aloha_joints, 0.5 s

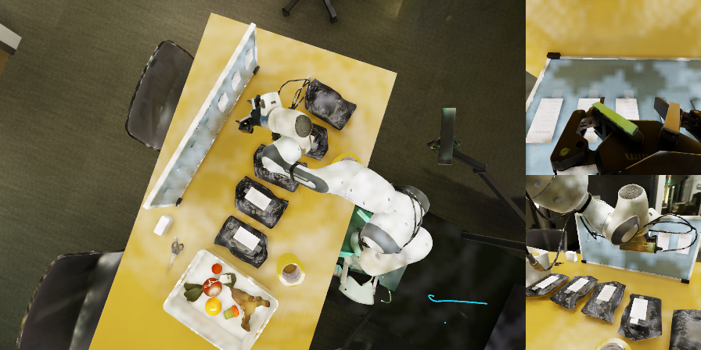R joints -39 17 24 -106 16 164 -31, 749 -222 215, 69 -1 -73, 3 100 0, 88. Camera 529 31 1432, 3 -6 -100, -89 -46 0
[-0.682, 0.303, 0.413, -1.845, 0.275, 2.866, -0.543, 1.00]

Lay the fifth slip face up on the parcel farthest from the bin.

[-0.778, 0.452, 0.613, -1.805, 0.395, 3.186, -0.710, 1.00]
